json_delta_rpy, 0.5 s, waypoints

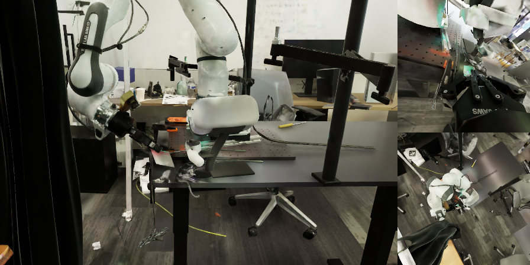R 185 199 70, -84 20 -50, -5 89 44, 1. Camera 75 1127 435, -2 -95 -32, -100 2 0

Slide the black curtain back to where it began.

{"arm": {"position": {"x": 0.5, "y": -1.5, "z": 9.2}, "rotation": {"roll": -0.4, "pitch": -1.0, "yaw": -0.4}, "grip": 0.34}}
